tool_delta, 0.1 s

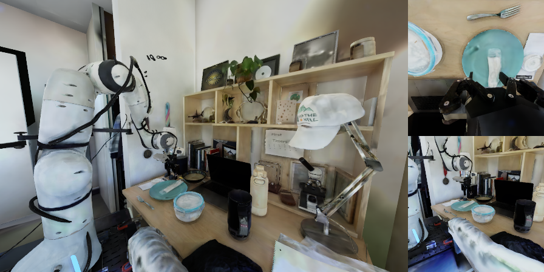R -216 385 844, 2 100 2, -75 0 66, 77. Camera 505, 0 12 99, 100 0 0

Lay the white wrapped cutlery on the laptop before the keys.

R490526520500504498499
